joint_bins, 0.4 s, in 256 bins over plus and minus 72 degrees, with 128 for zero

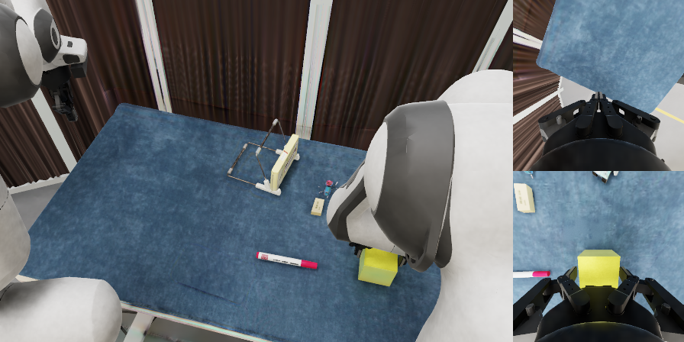R joints 22 9 -18 -154 7 162 -50, 413 -234 57, 1 -1 -100, 4 -100 1, 85. L joints 23 15 8 -114 -2 129 49, 513 560 204, 0 1 -100, -88 -48 -1, 1. Camera -99 -95 872, 63 18 -75, 28 -96 0

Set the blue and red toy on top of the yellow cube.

128 112 127 131 114 110 139 244 128 128 128 128 128 128 128 0
